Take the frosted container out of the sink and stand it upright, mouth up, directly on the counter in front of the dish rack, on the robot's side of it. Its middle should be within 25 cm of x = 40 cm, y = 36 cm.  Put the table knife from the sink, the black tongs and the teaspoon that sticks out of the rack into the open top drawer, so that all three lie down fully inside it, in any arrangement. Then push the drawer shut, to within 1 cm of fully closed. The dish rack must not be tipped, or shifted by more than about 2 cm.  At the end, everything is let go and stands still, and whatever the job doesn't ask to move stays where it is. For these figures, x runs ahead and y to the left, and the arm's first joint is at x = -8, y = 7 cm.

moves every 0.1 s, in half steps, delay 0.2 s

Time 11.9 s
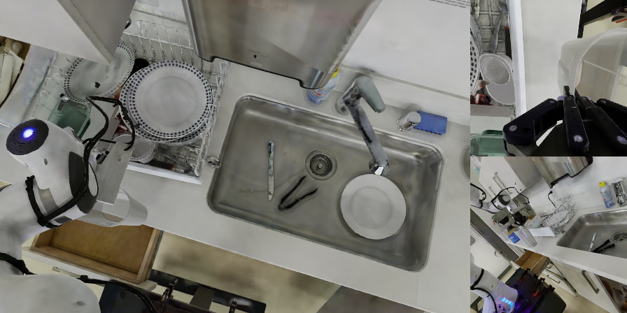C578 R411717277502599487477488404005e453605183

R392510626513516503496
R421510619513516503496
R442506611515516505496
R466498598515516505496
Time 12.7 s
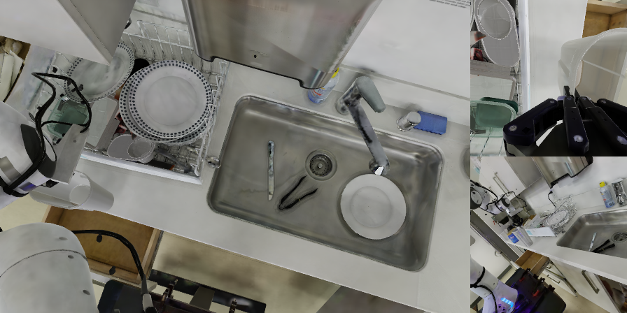C578 R386721288501599486477486404005e448618200

R495484570517514502496
R493488560514512502496
R492490549513508503496
R492496530509506502496
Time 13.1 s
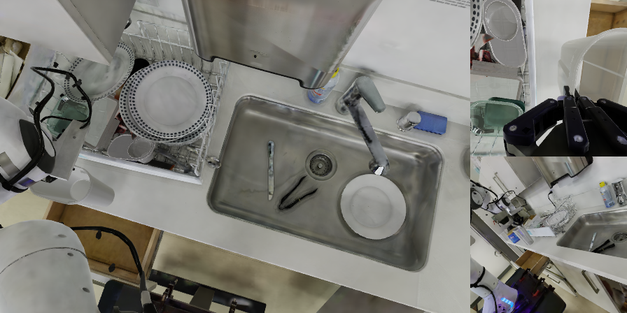C578 R387720292501599488473489404005e447619201

R495498515
R499500504
hold
hold
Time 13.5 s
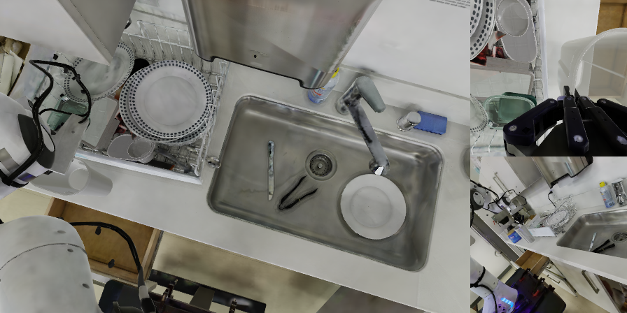C578 R386719297500600493470493405005e446621202

hold
R503500497
R503500497
R503500497
R503500497
R503500497
R503500497
R503506497
R503510497
R503522497
R501530498
R498534499
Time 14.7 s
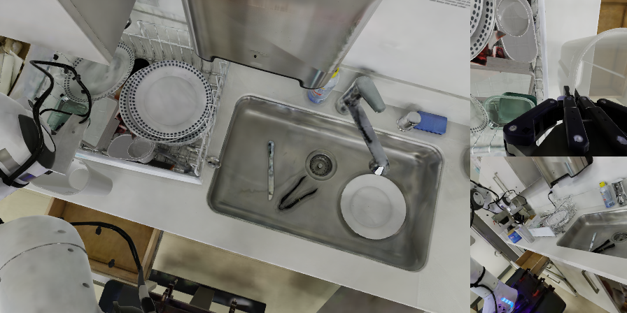C578 R386720297500600493470493405005e446621203

R498534499
R497528500
R497522500
R494514500
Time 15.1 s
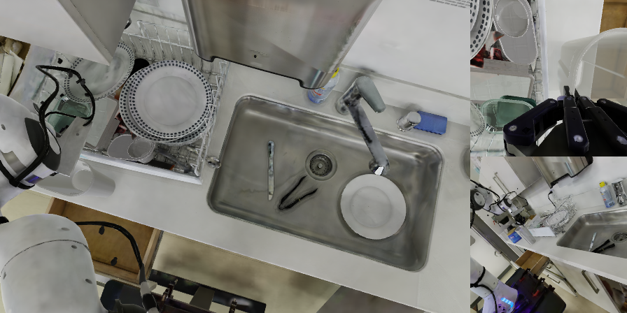C578 R386723297500600493470493405005e447621203

R494508500
R494504500500500500540
R496504502500500500540
R496504502500500500540
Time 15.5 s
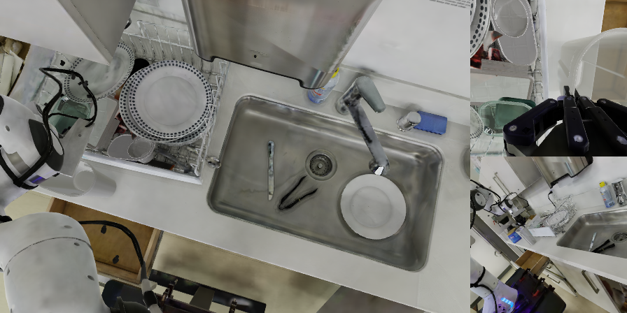C578 R386726297500600493471493405006e447622204

R497504500500500500532
R499504502500500500522
R499504502500500500512
hold
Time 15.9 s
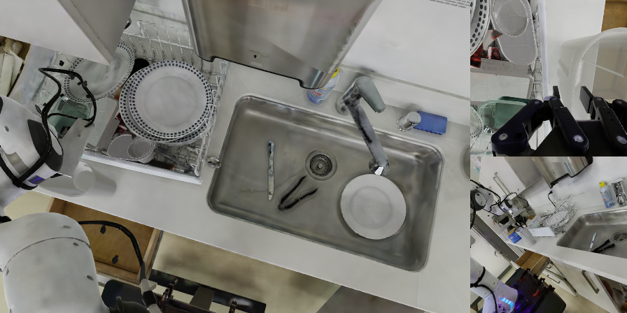C578 R386726297500600493471493405036e447622204

hold
hold
hold
hold
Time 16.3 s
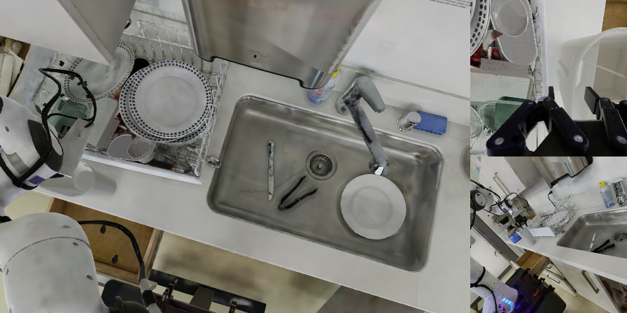C578 R386726297500600493471493405049e446622204

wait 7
R500480500
R500462500
R515438495500506500500
R530418484498510499500
R579428463496526499500
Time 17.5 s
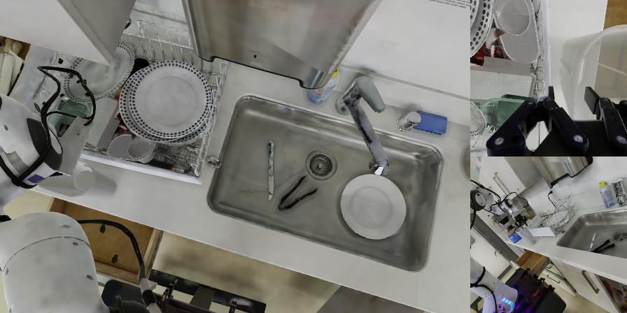C578 R386725298500600494470494405049e447622204

R625442447494540498500
R665466431494552498500
R688486419495560496500
R691494416497562497500
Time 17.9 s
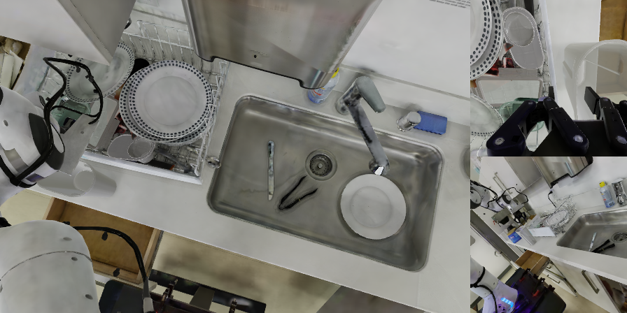C578 R395716299499600495458495409049e449617199

R686498412500564497500
R679496411500564497500
R674496412501564496500
R672496413503564497500
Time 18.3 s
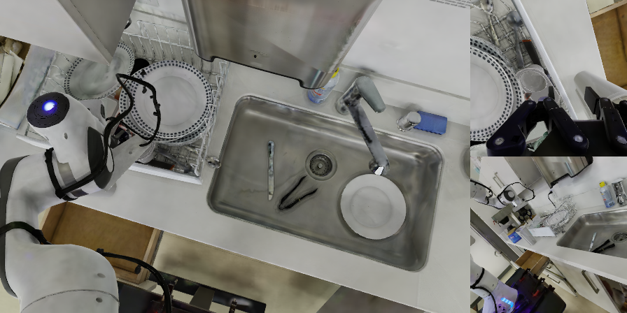C578 R423715293498600494432494427049e455608188

R668496415503564497500
R665504418501564498500
R662510426501564498500
R654526435503564500500
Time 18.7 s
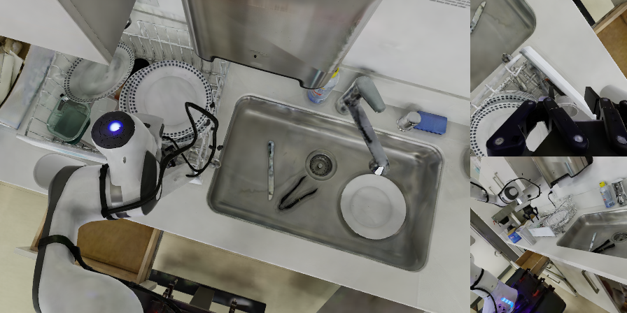C578 R451715285499600495412496452049e457603177

R649538444503564500500
R643558454502564501504
R638570463502564501500
R634588476502564501507
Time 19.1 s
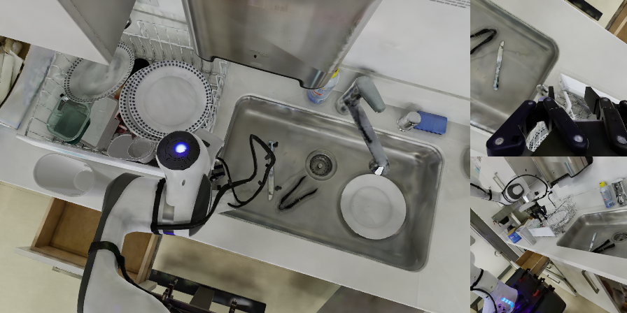C578 R477718278499600497401499483049e461601173

R634602486502562501500
R634612491499562502506
R637614497499562502500
R641612502499562502505
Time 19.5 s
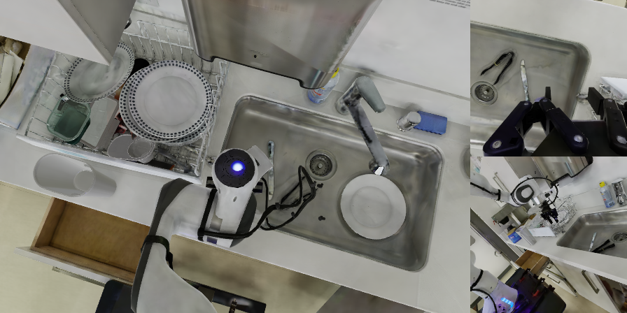C578 R499729275499600499401499516057e468604177

R642610506500562500500
R643610509500562500506
R641612511500562500500
R628616510499558502506
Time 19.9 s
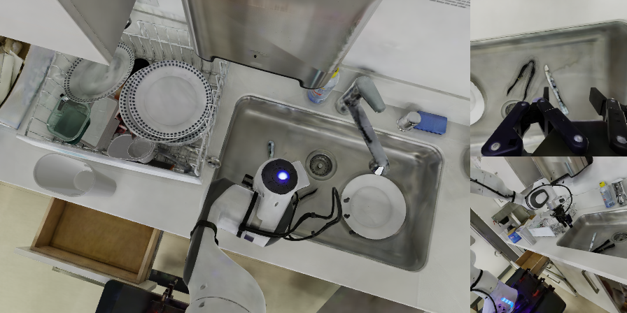C578 R521745274500600499412500547062e478613186

R617620511500554503500
R592628513502544504500
R573634513502536504500
R546642511502526504500
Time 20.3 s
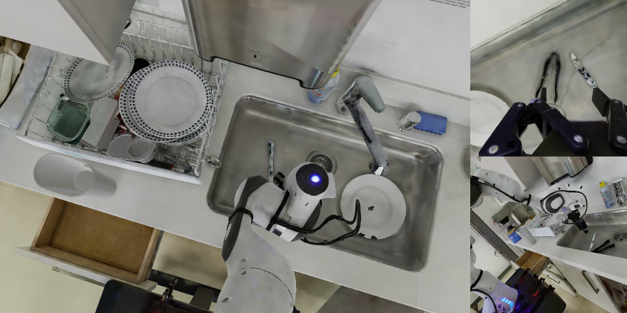C578 R542760274502600499428502570068e487625195

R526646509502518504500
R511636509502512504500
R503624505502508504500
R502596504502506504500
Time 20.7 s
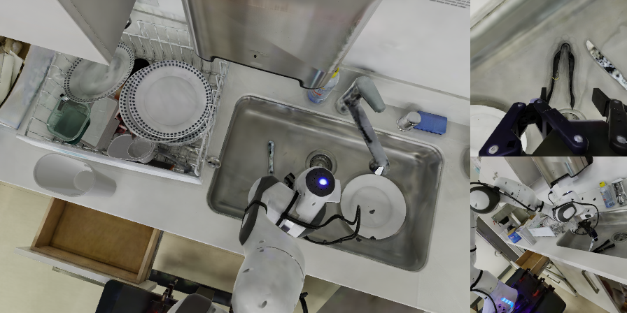C578 R550780275502600499437502578068e493639203

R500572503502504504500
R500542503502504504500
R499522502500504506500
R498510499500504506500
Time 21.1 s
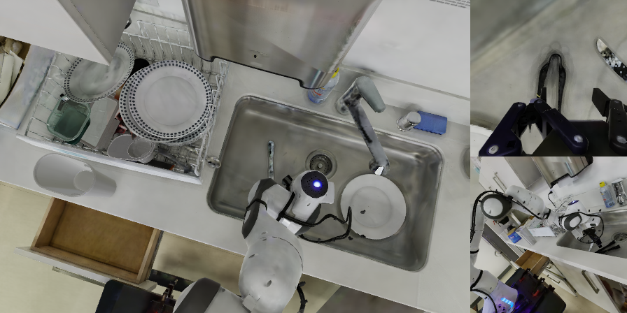C578 R550794276502600499438502578068e496650206

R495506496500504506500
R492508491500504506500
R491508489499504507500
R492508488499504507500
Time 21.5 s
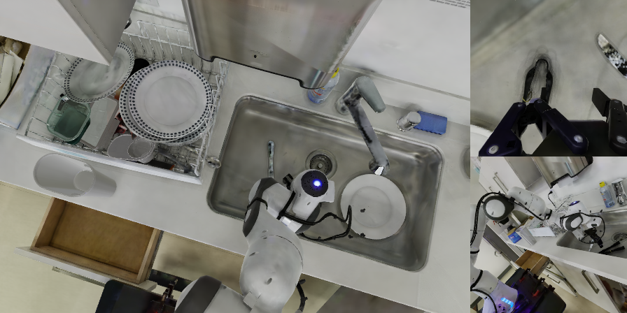C578 R551795277503600500438502578068e496652207

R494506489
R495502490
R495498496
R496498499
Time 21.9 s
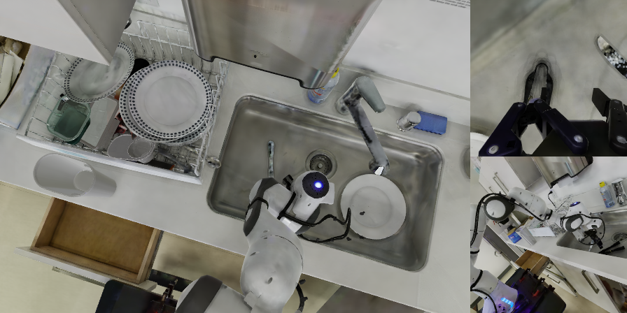C578 R550796276501600500440501580068e496652207

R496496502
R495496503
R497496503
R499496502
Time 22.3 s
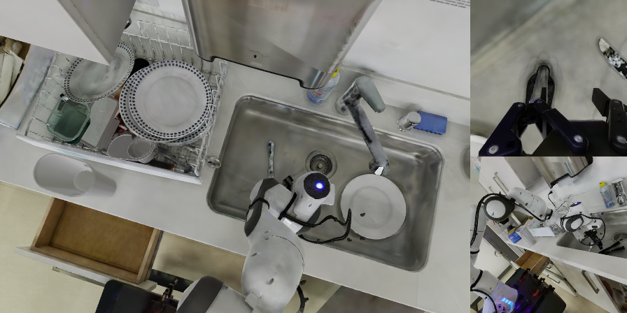C578 R550797275500600499440501580068e497652207

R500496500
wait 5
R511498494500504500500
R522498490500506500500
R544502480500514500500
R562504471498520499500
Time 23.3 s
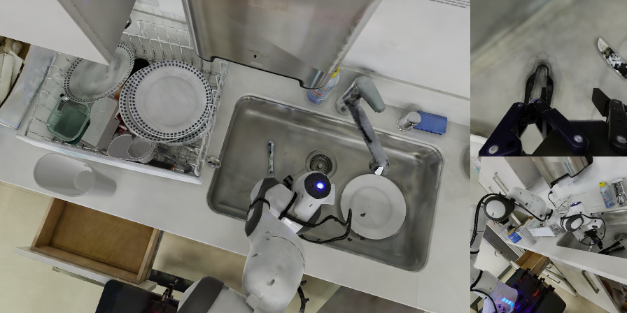C578 R550796275499600500440500580068e498652206

R566512470500520497500
R563522473500520497500
R543536484498514496500
R525550495498510496500
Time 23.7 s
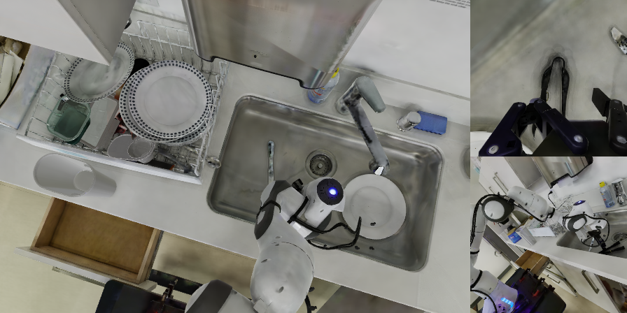C578 R558795271498600500446499584068e500653204

R513554503498506496500
R509552508498506496500
R509544508498504496500
R511536509500504494500
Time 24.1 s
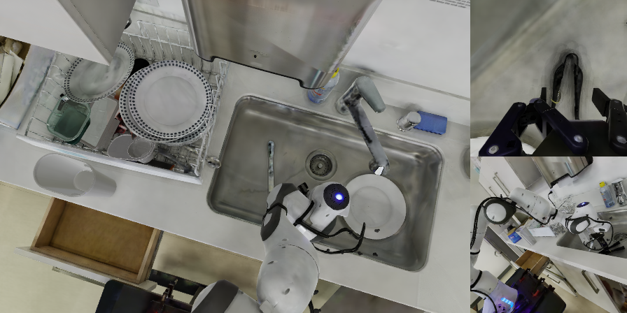C578 R560799269498600500449499586068e502655204

R511528509500504494500
R511522509500504494500
R509518508500504494460
R509518508500504494460
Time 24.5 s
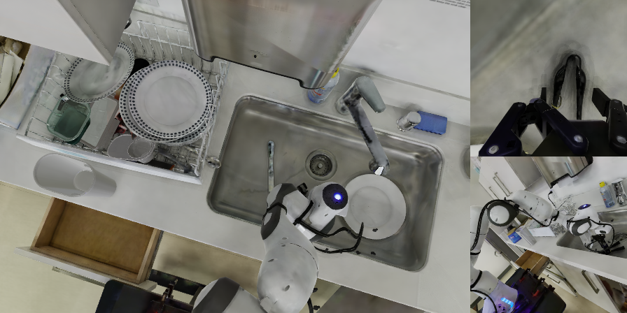C578 R561802269497600500449499586068e503658204

R509518505500504494460
R509518505500504494460
R507516504500504494460
R506518500498504496467
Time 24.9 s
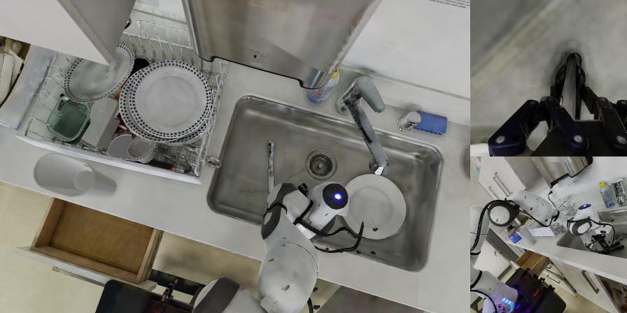C578 R561802270498600500449499586039e503659205

R504518498498502496470
R503518497500502497470
R503518497500502497470
R503518497
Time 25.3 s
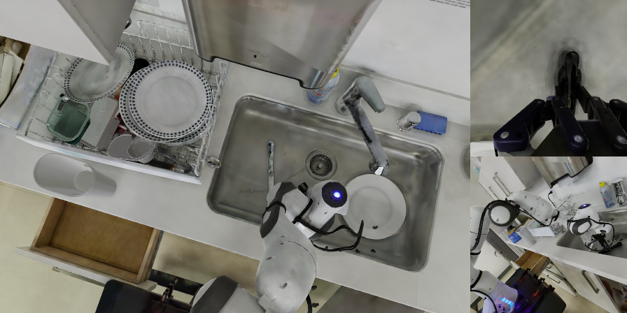C578 R561802270499600500450500587030e502659205

R503518497
R503518497
R503518497
R503502497
R501486496
R501452493
R499416492
R496368480
R486330467
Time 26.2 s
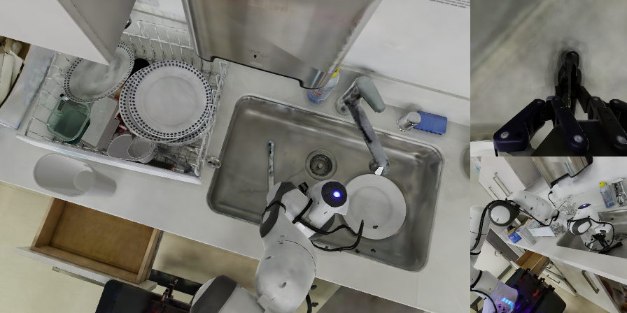C578 R562801271500600500451500587030e502658205

R477320454
R466324444496500505490
R462358443496498505490
R461390448496498505490
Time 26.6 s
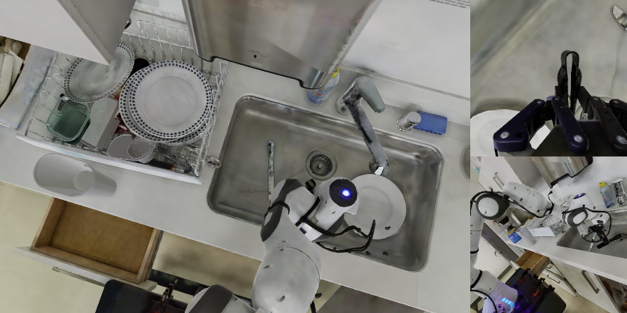C578 R565783271502600501451500587030e499646202

R464430456496496505490
R469458463496496505490
R474476469496496505490
R477482475497496503490
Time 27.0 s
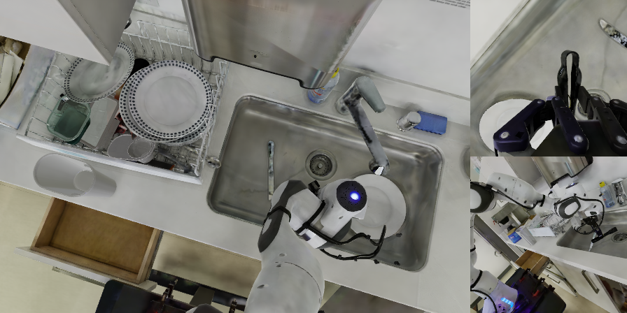C578 R563769268501600501452500588030e496634198

R481480479
R483478483
R486476485
R489480488
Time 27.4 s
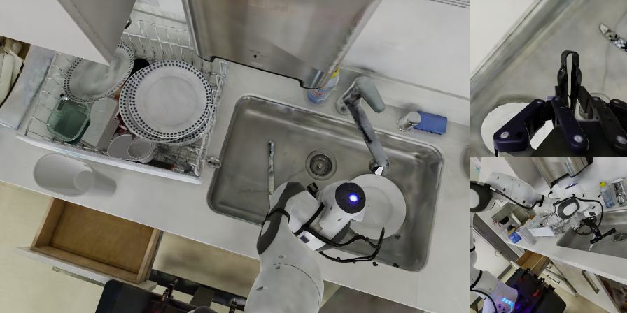C578 R562769266501600500452500588030e495633197

R492488491
R497496495
hold
R503506503
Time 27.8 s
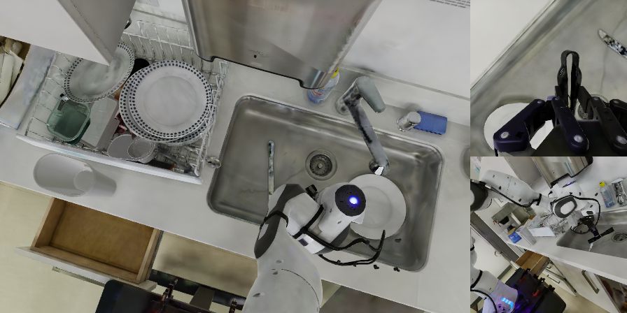C578 R560766264500600500451500587030e494630196

R503506505
R503504505
R503504505
R503504505500500500475
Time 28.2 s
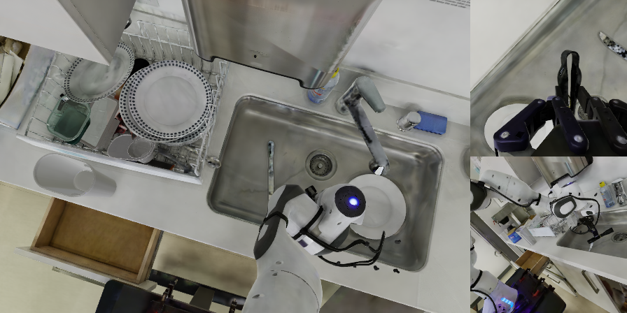C578 R560766263500600500451500587028e493629195

R503504505500500500483
R505504504500500500490
R505504504
R505504504
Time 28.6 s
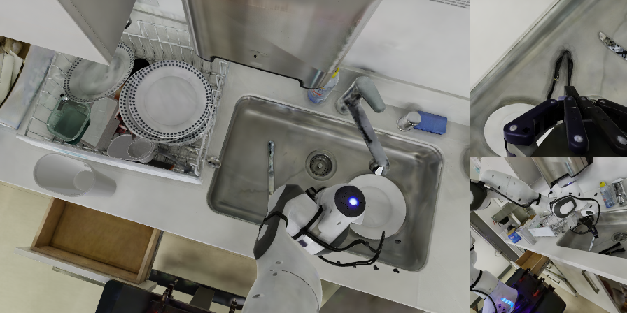C578 R559766263500600500451500587002e493629195

R505504504
R505504504
R503504503
hold
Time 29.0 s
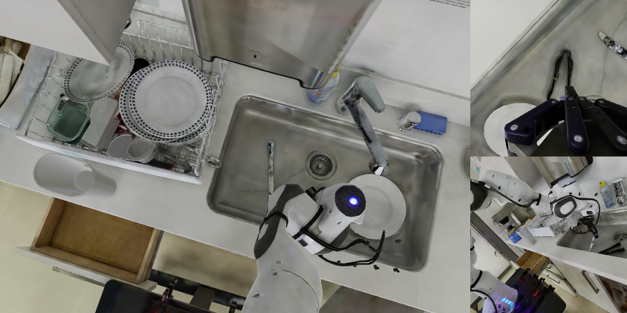C578 R560766264500600500451500587001e493630195

hold
hold
hold
hold
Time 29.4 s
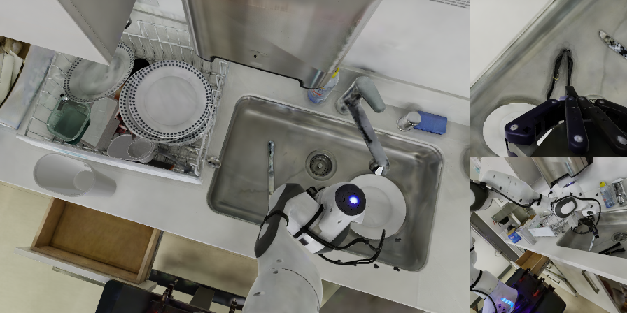C578 R560766264500600500451500587001e494631196

R502518501500502500514
R503540505500504500514
R508578512500506500540
R514612520501510498530
R520632525501512496540
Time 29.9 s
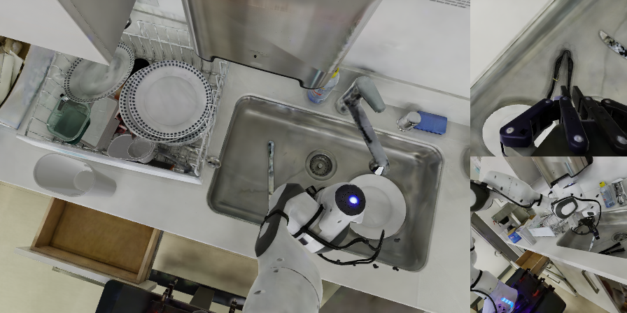C578 R560769264499600499451500587014e495633197

R522642530501512496540
R521632528502512494535
R519616527502510494526
R517590523504508493516
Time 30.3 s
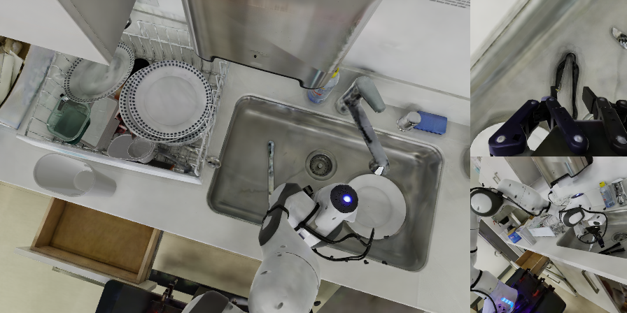C578 R560786265497600498454501589048e498644202

R514570520505506494506
R513550519505506494500
R510538516504506495500
R508528515504506495500
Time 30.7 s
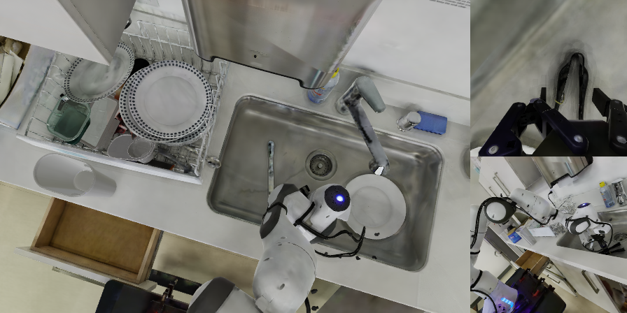C578 R561800266498600498454501589068e501656205

R508522512504506495500
R506514511504506495500
R506508511504506495500
R505506510504506495460
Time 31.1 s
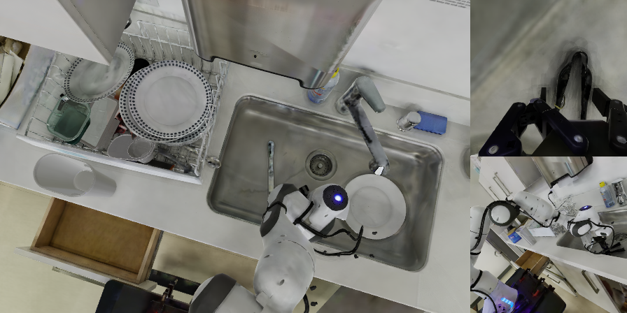C578 R562804267498600498454501589068e501660206

R505504510504506495460
R502504507503506497460
R499504504503504497460
R497502503501502498460
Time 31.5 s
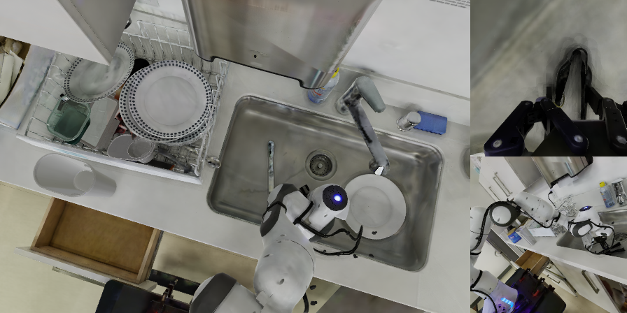C578 R563805267499600499456501590050e501661206

R497502500500502500466
R497502497500500500471
R497502497500500500471
R497502497500500500471
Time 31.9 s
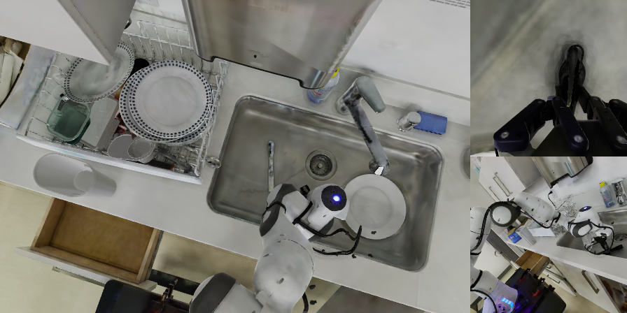C578 R563805268500600500457500590030e501661206

R497502497
R497502497
R497502497
R497502497
R497502497
R497502497
R497502497
R497502497
R497502497
R497502497
R497502497
R497502497
R497502497
R497502497
R497502497
R497502497
R497502497
R497486497
R497470497
R497434495
R495398493
R492352482
R486318467
R480314453495498503490
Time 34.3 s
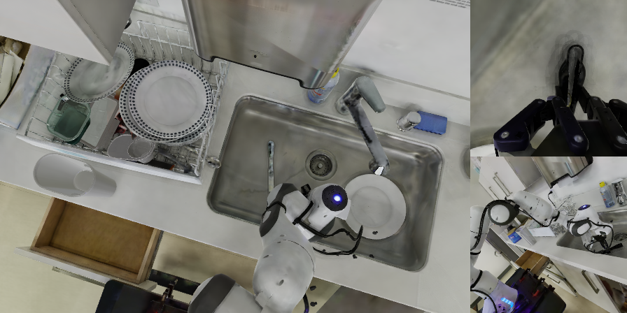C578 R564800269501600501457499590030e501657205

R473320442493498505490
R472354444493498505490
R473388448493496505490
R477428456493496505490
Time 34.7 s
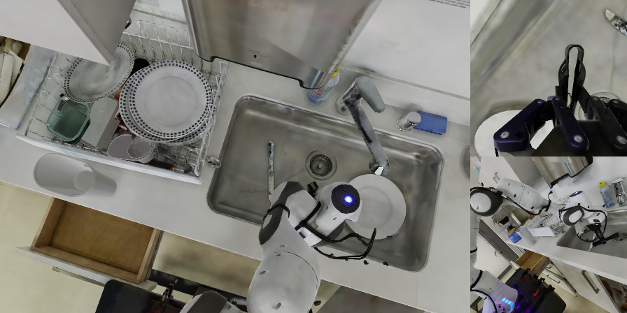C578 R564778268502600503459498591030e497641201

R482458466492494503490
R488474474492494503490
R493478478493494502490
R494478482493494502490
